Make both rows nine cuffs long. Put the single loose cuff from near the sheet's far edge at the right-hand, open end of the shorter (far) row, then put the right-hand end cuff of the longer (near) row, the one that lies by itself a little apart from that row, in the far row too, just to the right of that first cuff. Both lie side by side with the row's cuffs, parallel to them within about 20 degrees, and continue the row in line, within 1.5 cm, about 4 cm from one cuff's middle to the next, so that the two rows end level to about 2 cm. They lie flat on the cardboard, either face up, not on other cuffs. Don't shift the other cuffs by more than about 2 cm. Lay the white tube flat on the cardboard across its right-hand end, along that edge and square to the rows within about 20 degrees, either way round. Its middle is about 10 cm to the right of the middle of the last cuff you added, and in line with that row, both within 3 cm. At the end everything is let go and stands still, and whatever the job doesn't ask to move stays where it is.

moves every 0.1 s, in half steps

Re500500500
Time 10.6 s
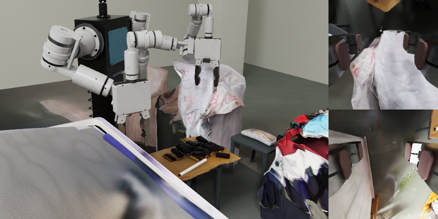C520 R469662593499600502589500546101e465615640 L569648781501600501406500534102e545592836

R493506505504500505500e500500500
R488512502505500509500e500498500
R485514499504498511500e502496499
R480516497506498517500e502496499
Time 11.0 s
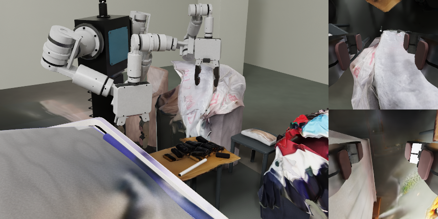C520 R466664592491600504588506546101e465614639 L569648781501600501406500534102e545592836

R477520496510496520500e505492496
R475522495510494522500e505492496
R472524493509492524500e505492496
R470526494510490526500e505492496
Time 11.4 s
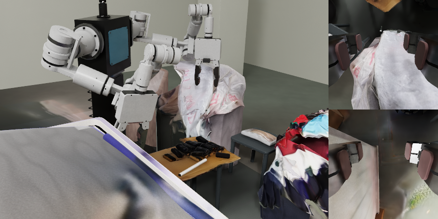C520 R461668590476597508585517550101e466613638 L569648781501600501406500534102e545592836

R470528494512488527500e506490493
R472530493514484527500e505488492
R476532492514480527500e505488492
R479534491514476527500e505488492
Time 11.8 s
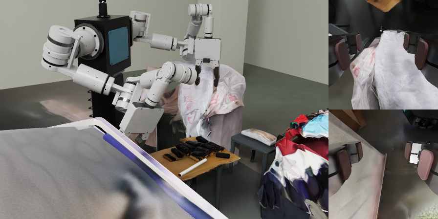C520 R455675586453587512571530563101e468610636 L569648781501600501406500534102e545592836

R486536490514472527500e505488492
R495540493515468524500e505488492
R504544494517464522500e505486492
R516548496517460517500e507486491
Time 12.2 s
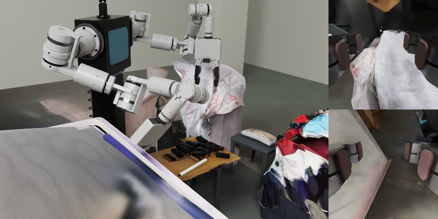C520 R455684583436577505547533582101e469607634 L569648781501600501406500534102e545592836

R529554502519458512500e505488490
R542558510521454509500e506488487
R556562518519452506500e505488490
R568564528520452501500e505488490
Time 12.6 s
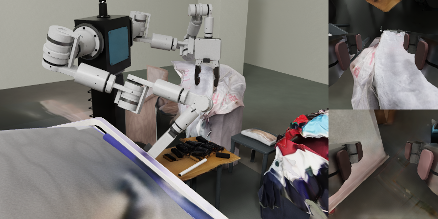C520 R466697584432573492513523597101e470604631 L569648781501600501406500534102e545592836

R580564543522452496500e505488490
R591560556524452489500e504490492
R601558571522452485500e502492495
R606546574518454485500e505488483
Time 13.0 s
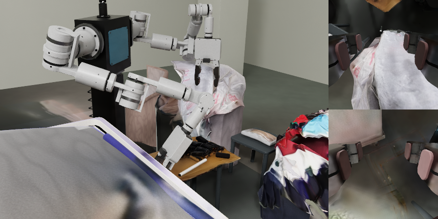C520 R487710596444581481478508597101e471602631 L569648781501600501406500534102e545592836

R609536588521456482500e505488473
R613530616527460480500e502492478
R611518621526462478500e503490490
R605502610521464475500e501496485
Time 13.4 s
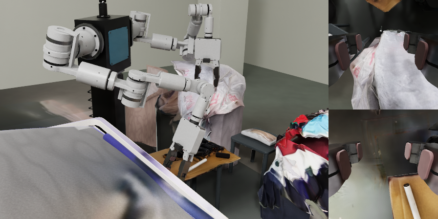C520 R513715618466592481450500587101e472599627 L569648781501600501406500534102e545592836

R597492613519468476500e499502485
R589486619521472477500e502494499
R577476604518476479500e501496497
R565472595515480482500e501494497
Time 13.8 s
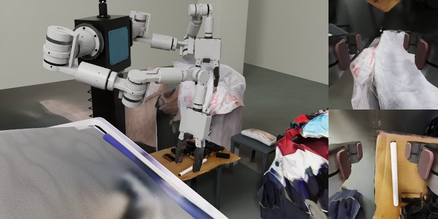C520 R532711641486598489433499574101e472599625 L569648781501600501406500534102e545592836

R553472581513482484500e503494501
R541474564510486488500e500498496
R527482550507490491500e500498500
R512490527504494494500e499502498
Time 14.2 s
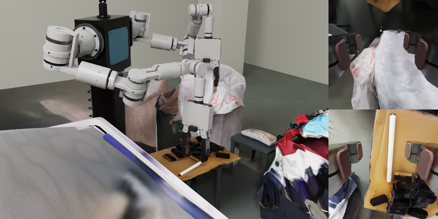C520 R541706654496600494426501568101e473597624 L569648781501600501406500534102e545592836

R502496510e500502500
hold
R496502501
R496502501
R496502501
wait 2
R496512506
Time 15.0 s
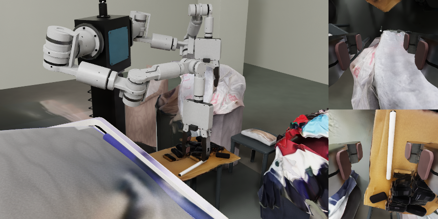C520 R541706654497600495426501567101e472598624 L569648781501600501406500534102e545592836

R493524511502500499500
R488544519505500496500
R484560527509500495500
R484550521508500497500
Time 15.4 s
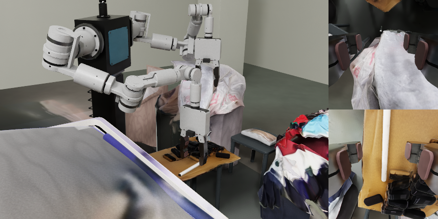C520 R539715659499600499426500567101e469605621 L569648781501600501406500534102e545592836

R488536513e481538501
R495518504e487524505
R496506506
hold
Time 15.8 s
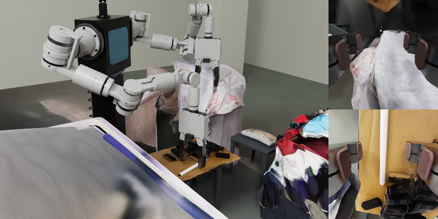C520 R538719660500600500426500568101e467609621 L569648781501600501406500534102e545592836

hold
hold
R500514500501500497460
R500528500500498496460
R497534499499500498483
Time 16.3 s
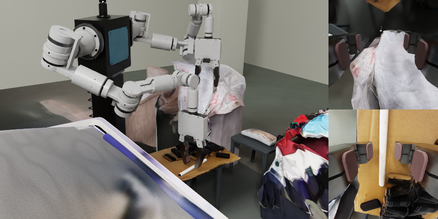C520 R538721660501600500426501567058e466611620 L569648781501600501406500534102e545592836

R497534499500500500488
R498522501500500500508
R498510501
R500502500500500500474
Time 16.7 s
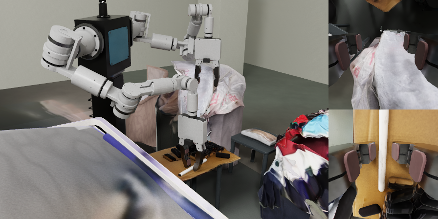C520 R538726660502600500426501567034e465613621 L569648781501600501406500534102e545592836

R500500500500500500475
hold
hold
hold
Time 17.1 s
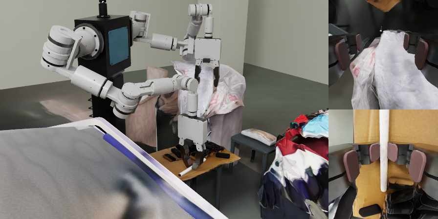C520 R538726660502600500426501567020e465613621 L569648781501600501406500534102e545592835

hold
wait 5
R499490498 L501502487500494500500
R500478500 L503504473498488501500
R500460500 L508506446496478501500
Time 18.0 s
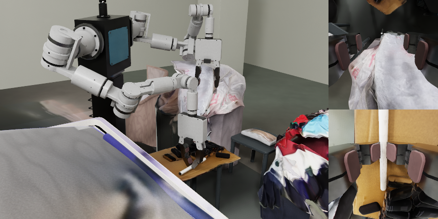C520 R538723660502600500426501567019e465612620 L569649777500600500404500527102e546592832

R500446500500504500500 L511508426496466501500
R494462500500518500500 L513510397494456502500
R487482500499528498500 L517514379494448500500
R475494501497544499500 L515524373494444500500
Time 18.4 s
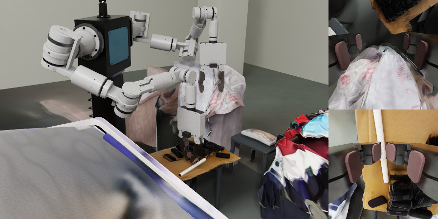C520 R536716660502600499439502579019e465612618 L573652754500600496401500490102e546591818

R464502501497560499500 L516532375494444500500
R460506500497564499500e474544503 L515548379493444498500
R460506500497568499500e474542512 L513562384492442496500
R457506505497568499500 L509580397495444498500
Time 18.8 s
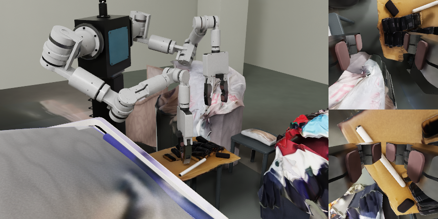C520 R528717659502600495488505599019e460620618 L577663728506599491416500446102e543595802

R456506501496566501500 L507590404495446498500
R458506501496568501500 L507602414494448496500
R458504503496568501500 L504612424497452497500
R458504503497568503500 L502616431497452497500
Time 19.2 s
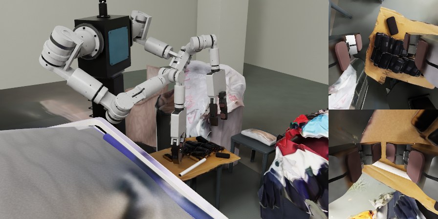C520 R518718659498600492540508591019e456625622 L580685710513599490444499417102e535604790

R460506502499568503500e490512502 L504614435499452496500
R465504504498560501500e491508493 L501598444499460496500
R469504497497552503500 L500580453499468496500
R477504500499536503500 L499556468499480498500e480492463
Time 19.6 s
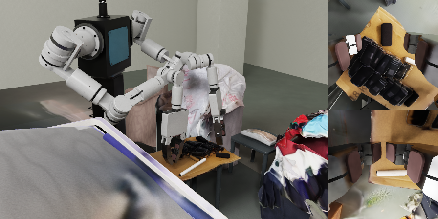C520 R511719659493599493575510565019e454628622 L581705698517598493470499405102e526608779

R485502501500522500500 L499534481502488499500e494486477
R494500500500510500500e501496491 L504514494502494499500
Re507492491
hold
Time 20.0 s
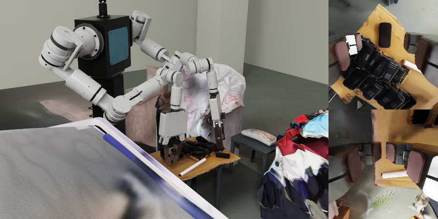C520 R510719659492599493580511560019e454628621 L582708697518598495474500403102e525607776

hold
hold
R504500500500492500540
R509500501500484500540
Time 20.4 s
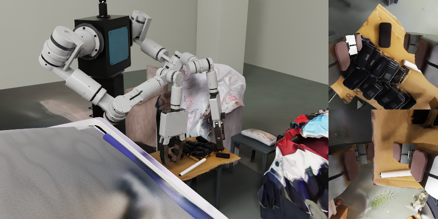C520 R510719659492599493577510563055e454627621 L582708697518598495474500403102e525607776

R520500501502466499540
R530500502503450497540e520474480
R533498498501444497522e521470475
R536498493501442497505
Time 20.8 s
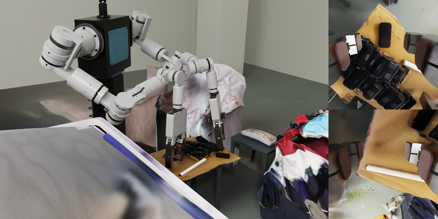C520 R517719660497600493547508588101e458623618 L582708697518598495474500403102e525607776

R537498497503440497500
R535500498502440499500
R535500498502442499500
R537498497504442499500
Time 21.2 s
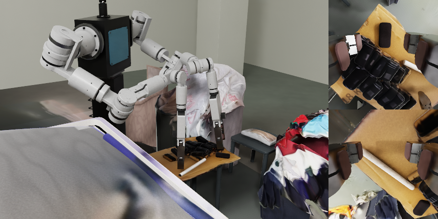C520 R524719660501600495501505600101e461618616 L582708697518598495474500403102e525607776

R535498498504440500500
R537498497503440501500
R536498499503440501500
R535498498503442501500e510486511
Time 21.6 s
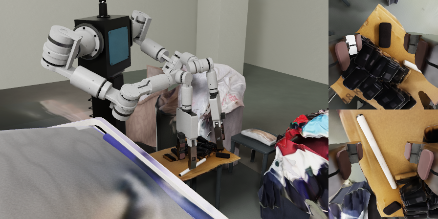C520 R532719660501600497455503589101e464612615 L582708697518598495474500403102e525607776

R535500498503446501500e510488515
R531500503504448500500
R523498500502464499500
R515498499500480500500
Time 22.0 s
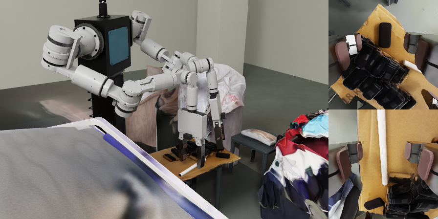C520 R538719660501600500428501570101e467609618 L582708697518598495474500403102e525607776

R506500500501490502500
hold
hold
hold
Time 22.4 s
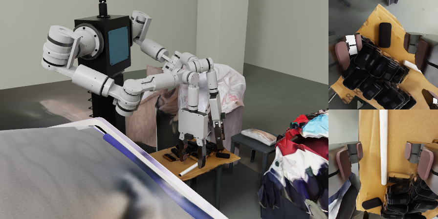C520 R538719660500600500427500568101e467609619 L582708697518598495474500403102e525607776

hold
R501518502499498498460
R501536504499498498460
R499540503500498500480
R500536500500500500484
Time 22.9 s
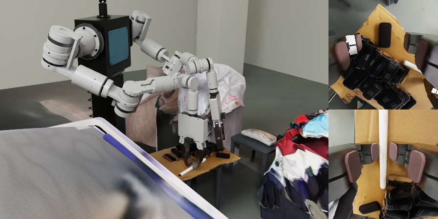C520 R539725661501600500426501567040e466611620 L582708697518598495474500403102e525607776

R500522500500500500508
R497510499
R499504498500500500477
R500502500500500500478e500504511
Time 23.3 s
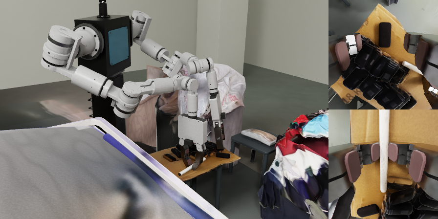C520 R538727661501600501425501567024e466612621 L582708697518598495474500403102e525607776

R500502500e499504513
R497498503
hold
hold
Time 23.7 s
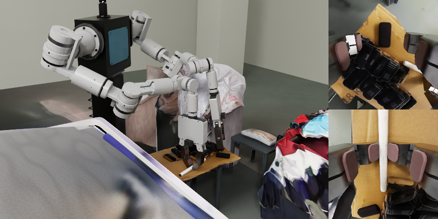C520 R539727661502600500425501567019e465612621 L582708697518598495474500403102e525607776

hold
hold
hold
hold
R500488500
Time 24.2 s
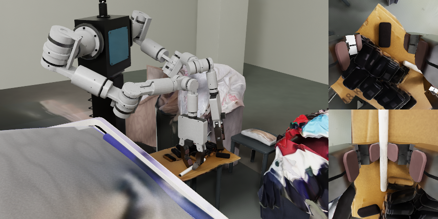C520 R538727661502600500425501567019e465612621 L582708697518598495474500403102e525607776

R500478500
R500462500500502500500
R500446500500504500500
R494462500500516500500
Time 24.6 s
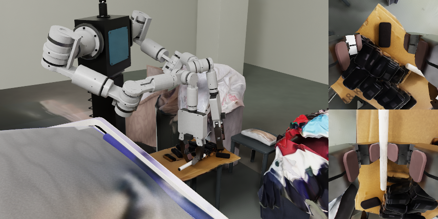C520 R538718661502600500428501570019e466611619 L582708697518598495474500403102e525607776

R487482499497530499500
R473494497497546499500
R466502500497558499500
R461506499497564499500e474542505
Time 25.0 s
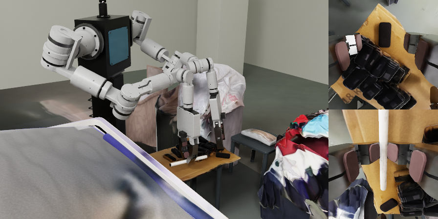C520 R532717660502600497461504592019e463615618 L582708697518598495474500403102e525607776

R460504500497568499500e474544510
R456506503497568499500
R456506503496568500500
R456506501496568501500
